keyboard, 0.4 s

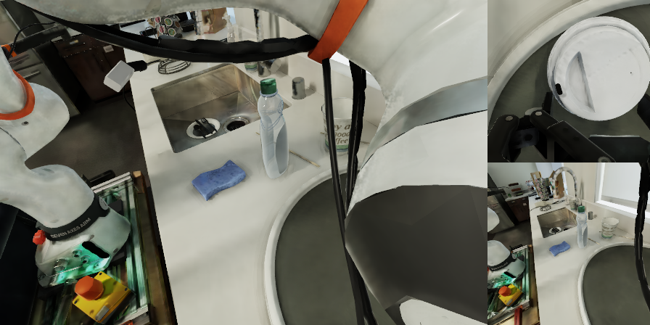R 159 358 7, 2 100 0, -70 1 72, 84. Camera 415, -12 67 73, 98 18 0

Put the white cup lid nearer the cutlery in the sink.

> x24
